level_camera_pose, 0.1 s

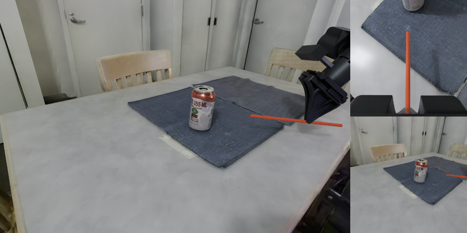R 365 236 461, -59 81 -3, 18 16 97, 5. Camera 310, 2 47 88, 100 -4 0
R591559365441581497518516597005

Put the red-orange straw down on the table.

R593565369441581504507500600000
